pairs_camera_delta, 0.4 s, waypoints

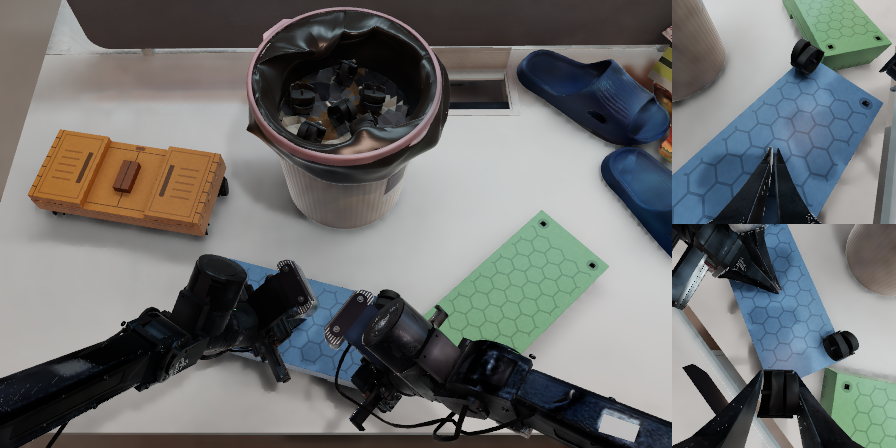R 51 178 755, -35 13 93, 65 -68 34, 28. L -55 138 829, 64 5 77, 44 79 -42, 0. Camera 855, -2 -45 -89

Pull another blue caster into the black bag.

R: position x=-11 y=-72 z=-53 rotation rx=+7.3 ry=-3.8 rz=+4.9 grip=-28 | L: position x=-15 y=+24 z=+12 rotation rx=-3.1 ry=-3.6 rz=+1.2
